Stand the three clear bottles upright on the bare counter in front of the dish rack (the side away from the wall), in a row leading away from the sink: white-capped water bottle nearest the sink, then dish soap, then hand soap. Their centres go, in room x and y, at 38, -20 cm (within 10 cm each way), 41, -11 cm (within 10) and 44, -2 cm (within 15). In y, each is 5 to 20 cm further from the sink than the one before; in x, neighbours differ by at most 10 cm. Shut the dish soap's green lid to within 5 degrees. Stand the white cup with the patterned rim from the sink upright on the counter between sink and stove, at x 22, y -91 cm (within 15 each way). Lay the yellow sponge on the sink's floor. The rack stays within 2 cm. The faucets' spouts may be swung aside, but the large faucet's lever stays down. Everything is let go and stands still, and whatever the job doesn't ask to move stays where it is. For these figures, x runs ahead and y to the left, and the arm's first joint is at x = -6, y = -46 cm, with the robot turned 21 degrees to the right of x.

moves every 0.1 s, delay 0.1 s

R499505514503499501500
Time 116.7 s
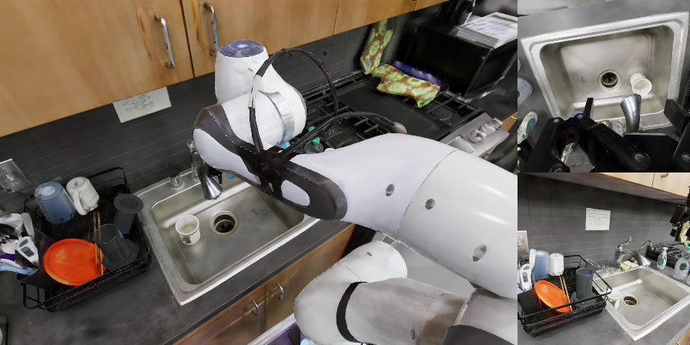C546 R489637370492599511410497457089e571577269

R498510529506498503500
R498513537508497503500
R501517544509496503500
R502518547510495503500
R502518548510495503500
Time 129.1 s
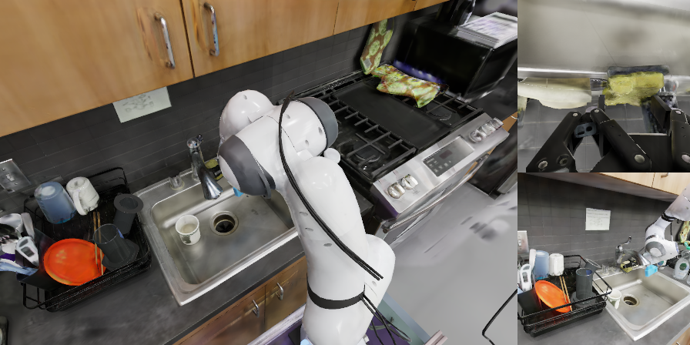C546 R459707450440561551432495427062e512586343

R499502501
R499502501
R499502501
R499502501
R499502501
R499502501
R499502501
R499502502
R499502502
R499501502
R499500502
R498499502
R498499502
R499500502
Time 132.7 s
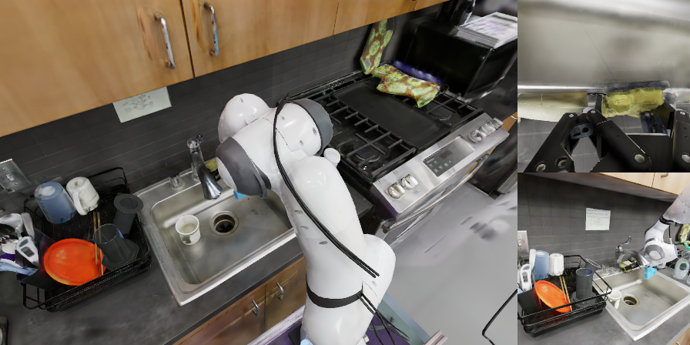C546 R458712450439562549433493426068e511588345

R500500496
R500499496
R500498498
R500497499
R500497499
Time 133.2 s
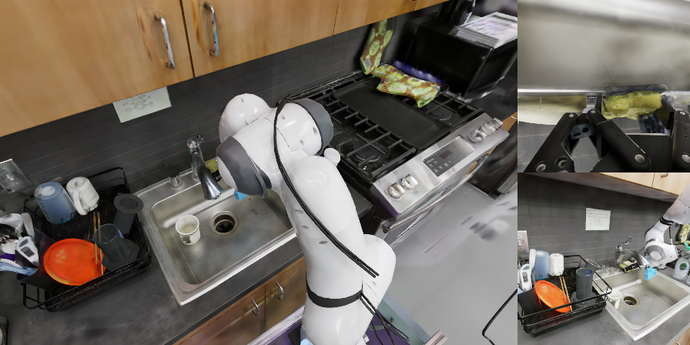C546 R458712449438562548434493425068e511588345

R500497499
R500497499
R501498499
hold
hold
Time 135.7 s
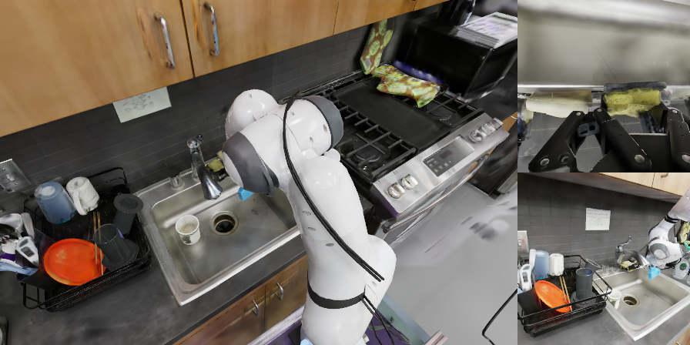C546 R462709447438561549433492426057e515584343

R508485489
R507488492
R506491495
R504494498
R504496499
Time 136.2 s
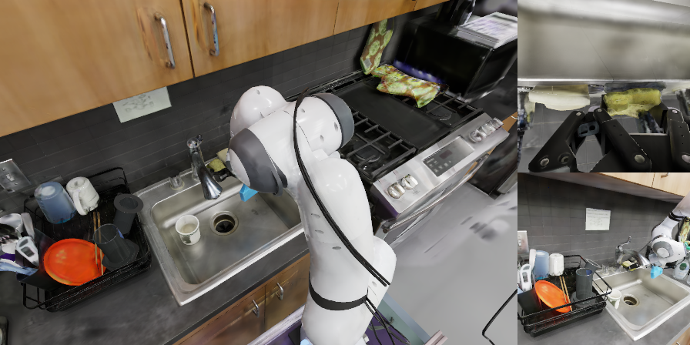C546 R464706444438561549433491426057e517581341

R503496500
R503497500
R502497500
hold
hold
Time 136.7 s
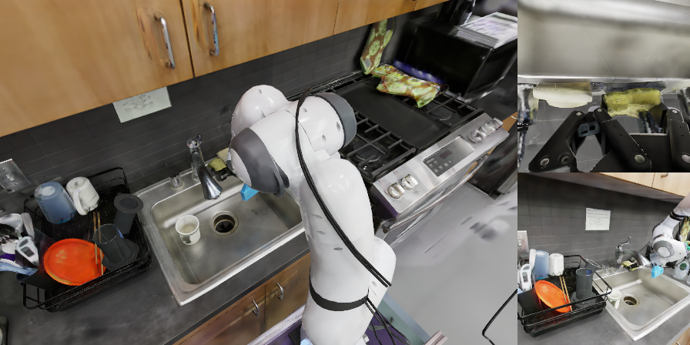C546 R465705444438561550433492426056e518580340

hold
hold
hold
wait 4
R511500491
R523498482
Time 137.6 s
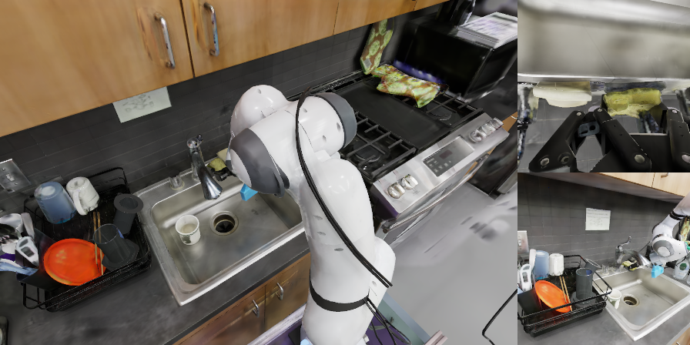C546 R465705443439561550433493426056e518580339

R529497478
R532499473500501500490
R533503471
R530506472501501501490
R524517477500502501490
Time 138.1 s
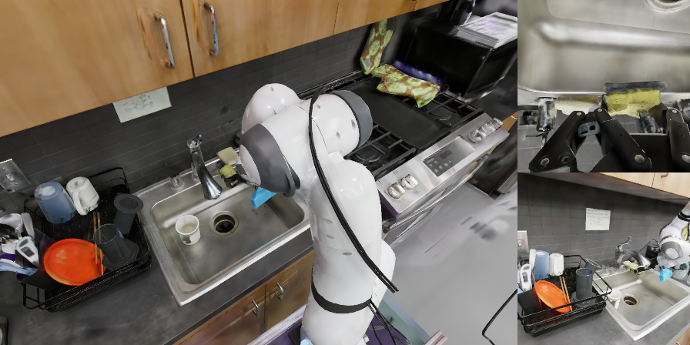C546 R477708436442564550431494428056e522577337

R517526483500503502490
R512532488500504501490
R508540494500504501490
R505546499500505500490
R502549502500504499490
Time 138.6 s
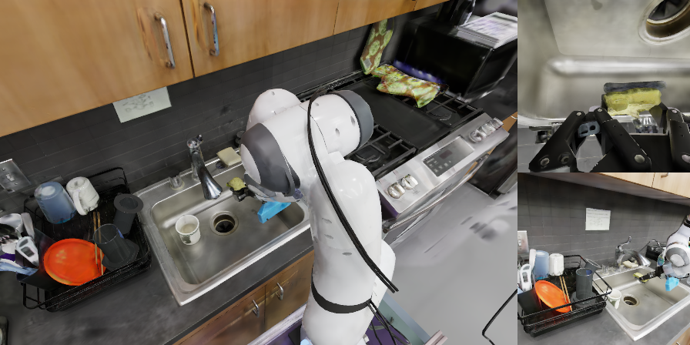C546 R484717428446566552426493433056e522578338

R500548504500503499490
R497544506e461531518
R495537509501501500490e463530514
R494532510
R494523510501501500490
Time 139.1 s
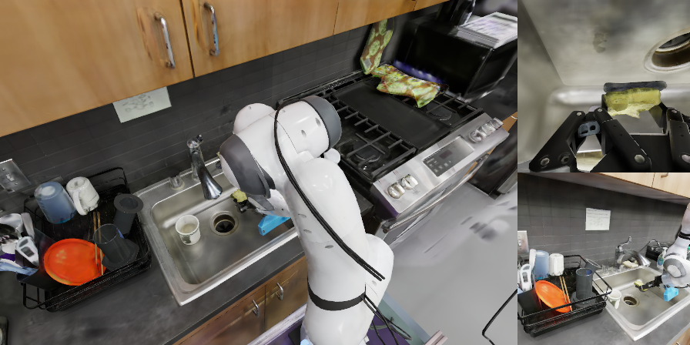C546 R486732426450568554423493436056e513585343

R495519511
R496516511
R496514511e479518504
R496514510e478519502
R495515509
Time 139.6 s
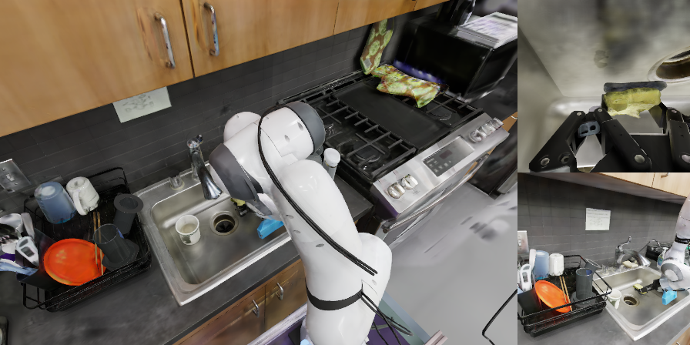C546 R486737426451568554423495437056e507590344

R493516508
R494515508
R495512508
R496509509
R495506508
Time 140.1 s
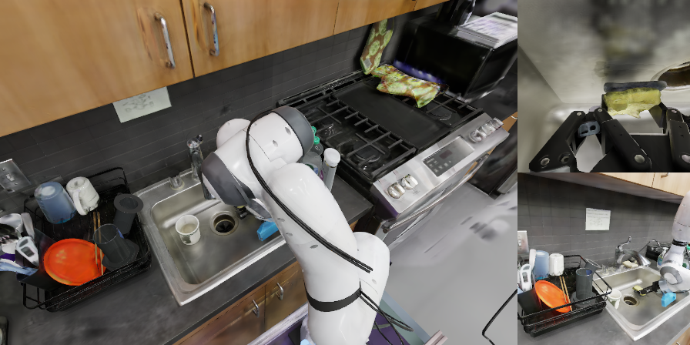C546 R486741426451568554423495437056e503593344

R495505508500501503490
R495504508500501503490
R495505508500501503490
R496505506
R498505504
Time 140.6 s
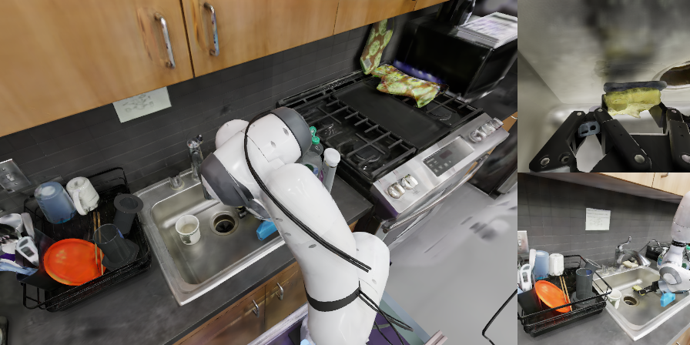C546 R485741428450567555423494437056e502594345

R499503502
hold
hold
R500498500
R500498499
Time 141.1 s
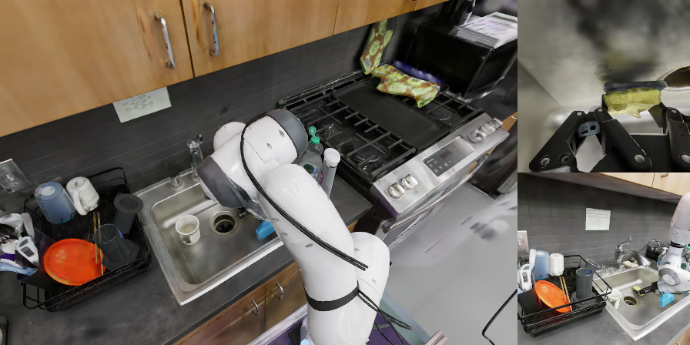C546 R484742429450567555422493437055e501596346

R500498499
R500498499
R500498499
R500498499
R500498499
R500498499
R500498499500500500522
R500497499500500500522
R500496499500500500522
R501496499500500500516
R502477497499499499506
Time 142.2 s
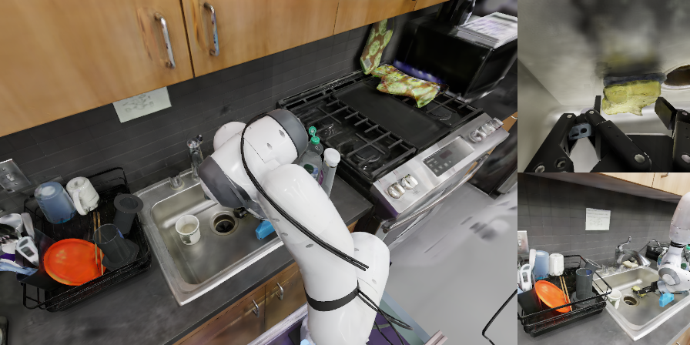C546 R484742429450567555422493437074e502595345

R503458495e520468477
R510442487495496494500e536453467
R515432478492494491500
R521429470490492488500
R526429466489491487500
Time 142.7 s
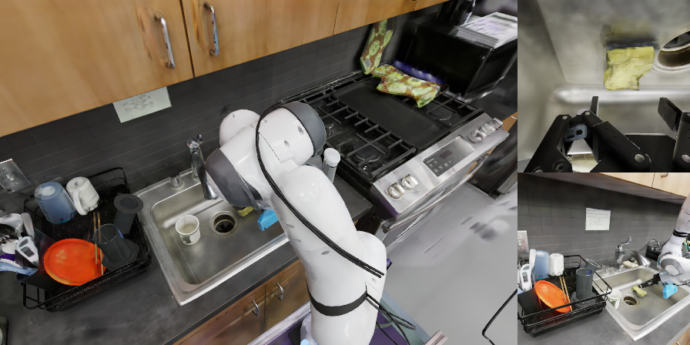C546 R487728428453572550424496435078e509585338

R529432466489490487500
R522449474492493491500
R518457476494494492500
R515467479495495493500
R517469482495496493500
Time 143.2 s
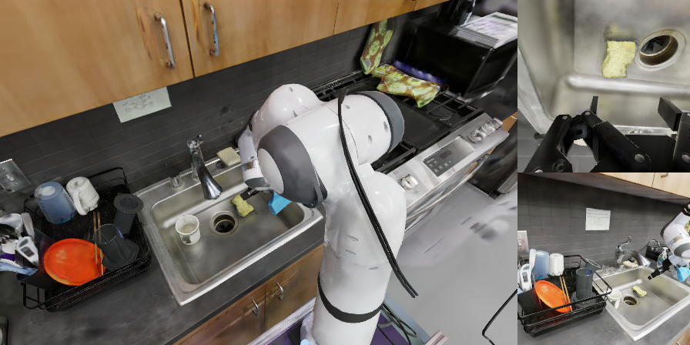C546 R495708420460584536430498428078e531571326

R517467485497497494500
R524456483496498493500
R533446484496501494500
R543436484497503494500e565494422
R554429485498507495500e557499408
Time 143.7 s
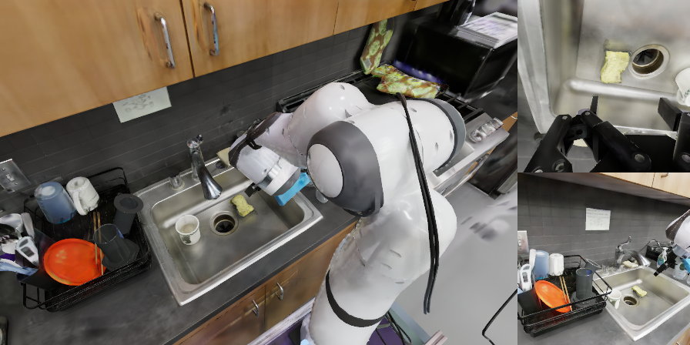C546 R500698415466590528433498426078e547567317

R548440486498506496500e542501419
R555439486499509496500e532506415
R556442488501512498512
R555445491501514499512
R555447493501515500510
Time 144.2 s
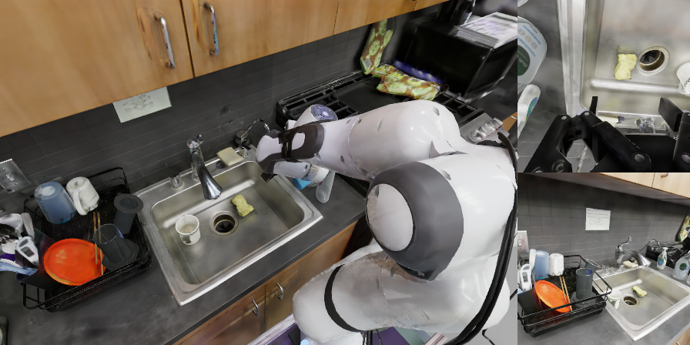C546 R517678413471591529426497433083e561567294

R556448494501515500500
R556448496501516499500
R556447497501516499500
R558448500499517498500
R561450502498518497500
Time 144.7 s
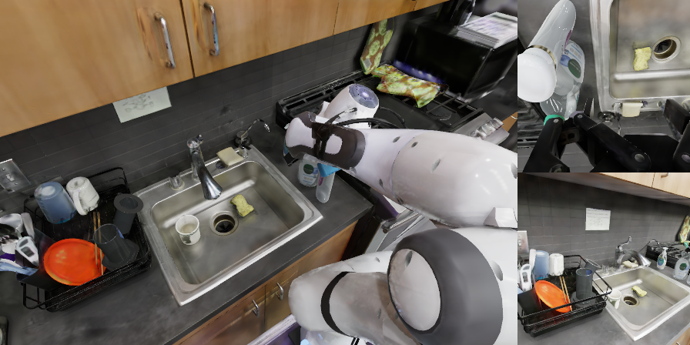C546 R536660412473589536414495449089e563572275

R558463505494518494500
R551475506492516493500
R540485507491513493500
R533493509490511492500
R529498510490509492500
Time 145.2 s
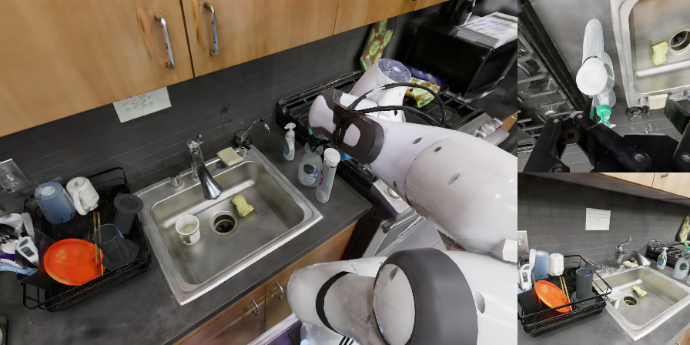C546 R553648412482591536406495466089e558574270

R527500511490508492500
R525500510491507493500
R523499510492506493500
R521498509493506494500
R518497507494505494500
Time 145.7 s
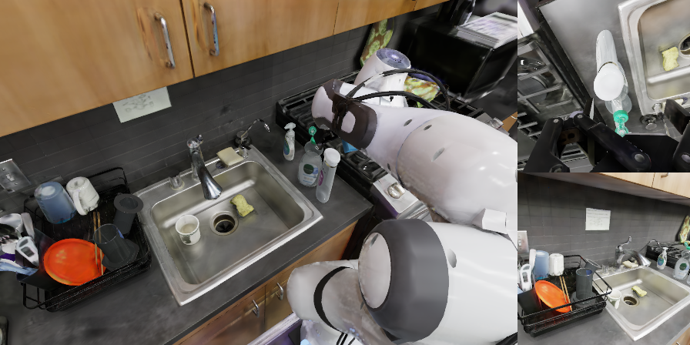C546 R559649414488595530404496474089e556571276

R518498507494505494500
R518498506494504494500
R516498506494504494500
R514498505495503495500
R512497505496502495500
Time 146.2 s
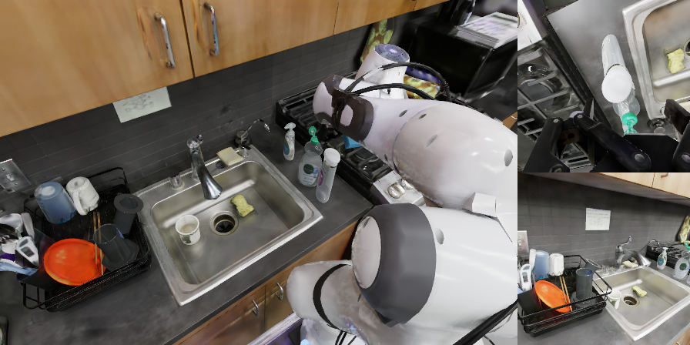C546 R562650415491596526403496478089e555570279

R511497504497502495500
R511497504497502495500
R510497504498502495500
R508497504498501496500
R505498503
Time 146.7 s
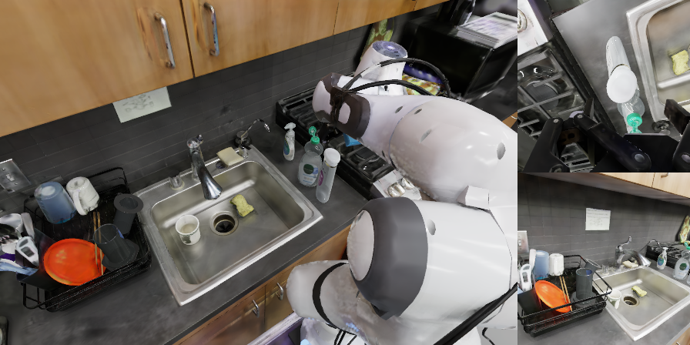C546 R564649415494597525402499479089e554569281

R503499502
hold
hold
hold
hold
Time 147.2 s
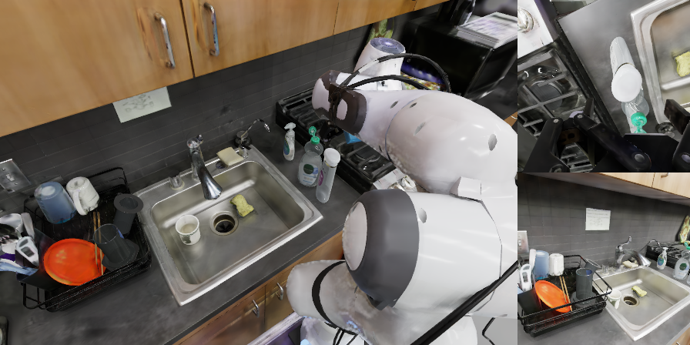C546 R565649416496597523402501480089e553569283

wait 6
R497515499
R495530499
R494535500
R494543506
R495547510
R495539511
R495534511
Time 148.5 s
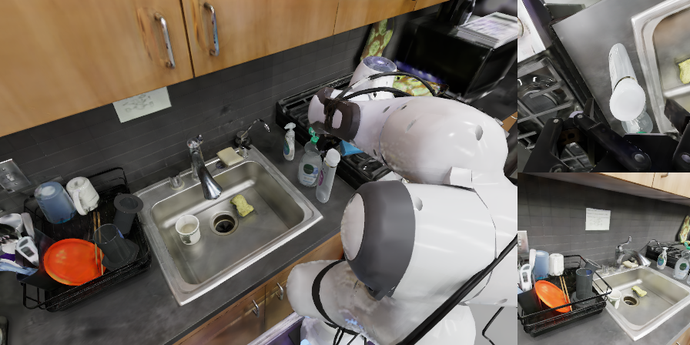C546 R564661415496598521402501480089e553568286

R495529511503500501500
R494522510503500502500
R494518509503500502500
R494512508503500502500
R494509507503500502500
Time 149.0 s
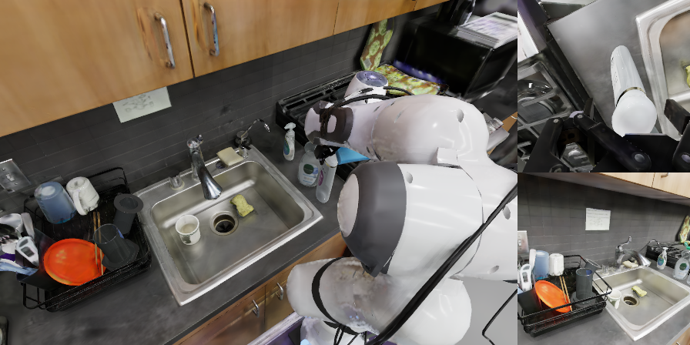C546 R564669417497598521402501480089e553567291

R494507506503500502460
R494505506503500502460
R494505506503500502460
R494505506503500502460
R495505504502500502460
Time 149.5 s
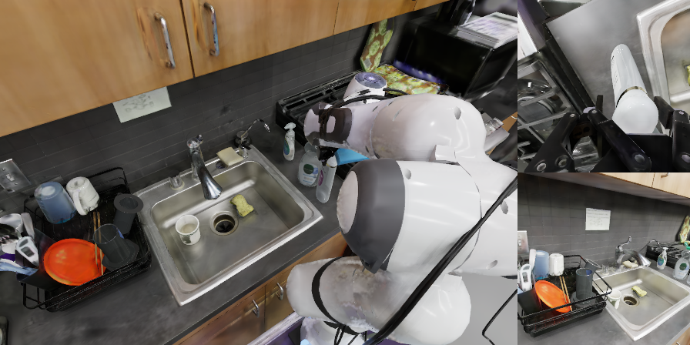C546 R564670418497598522402502480061e553567292

R497504502502500502460
R499503501501500502460
R499503499500499501460
R499503499500499500460
R499503498
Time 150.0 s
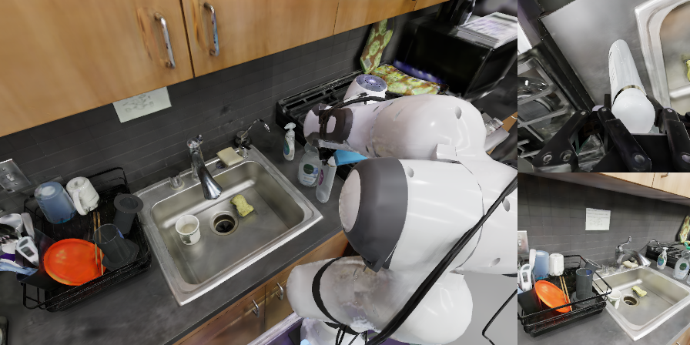C546 R563670419495597524402500481049e554567292

R499503498
R499503498
R499503498
R499492497
R500482497
R500475497
R500468497
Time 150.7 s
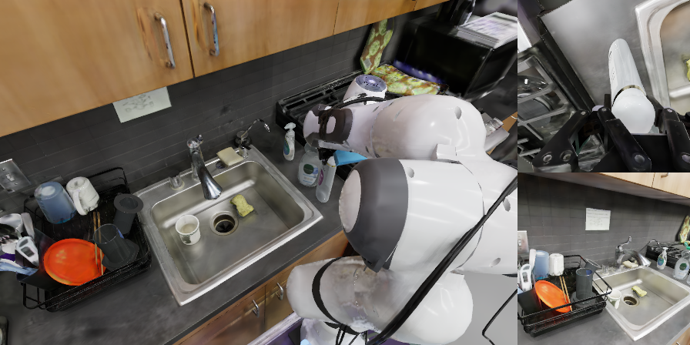C546 R563670419495597525402500480049e554567292

R500468498
R501469501
R501472502
R502475503
R502476503
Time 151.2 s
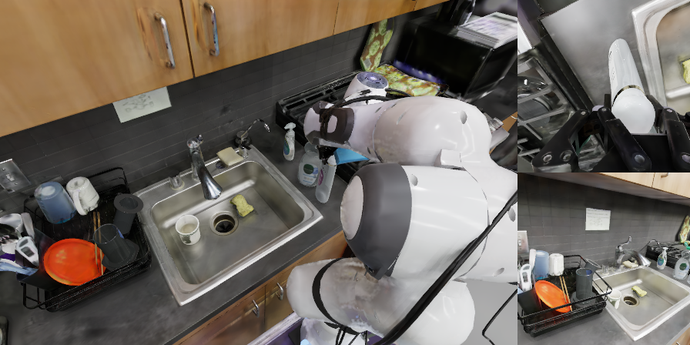C546 R562668418495597524402500480049e554567290

R502476503
R502478502
R502485500
R502494499
R503501498
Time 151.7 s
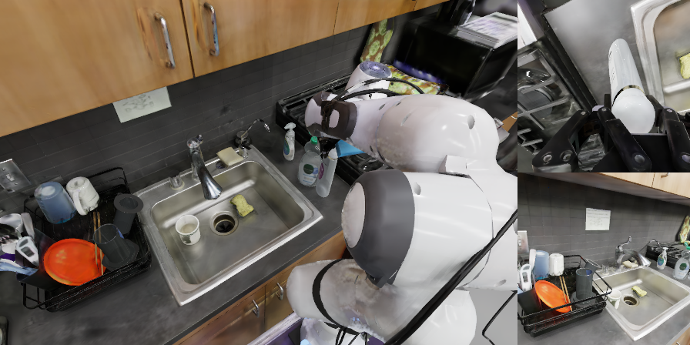C546 R562662419494597525402500479049e554567288

R504504499
R504504499
R503504500
R502504500
R501503500
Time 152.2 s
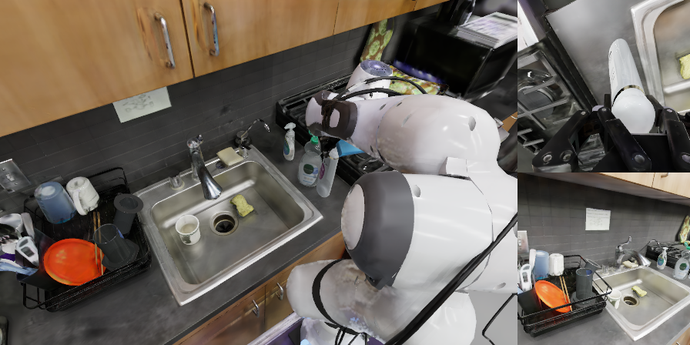C546 R562661419495597524402500479049e553567288

R501502500
R500501501
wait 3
R489499491500497500490
R478499481500494500490
R470498474500492501490
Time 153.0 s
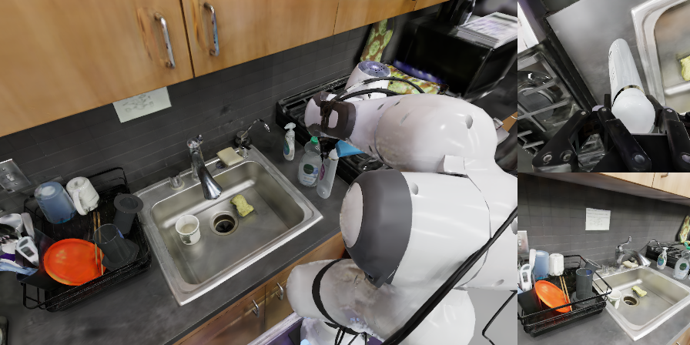C546 R562662418496597523402501479049e553568288

R463496466501490501490
R460494461501489502490
R458494459501488502490
R457494458501488502490
R456494459501488502490
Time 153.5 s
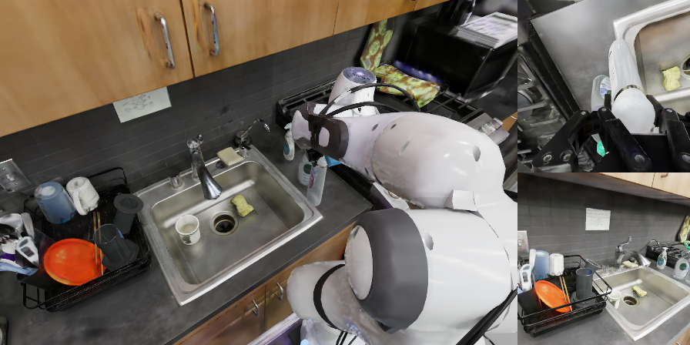C546 R550662409495597522405502469049e553570278

R456495460501488503490
R455495460501488503490
R454495460500489504490
R453495461500489504490
R453495462500489504490
